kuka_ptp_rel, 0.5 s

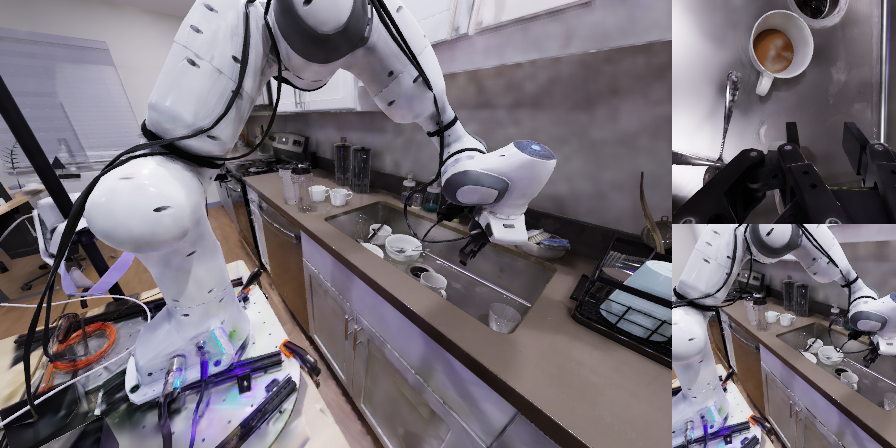R joints -11 35 -14 -103 42 140 38, 645 -238 33, 26 21 -94, 96 -6 26, 38. Camera 29 -416 412, 53 72 -45, 80 -60 -1

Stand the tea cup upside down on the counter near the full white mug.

PTP_REL {A1 -3.22, A2 6.38, A3 1.37, A4 3.48, A5 4.55, A6 -3.62, A7 6.22}
GRIP(38.2)
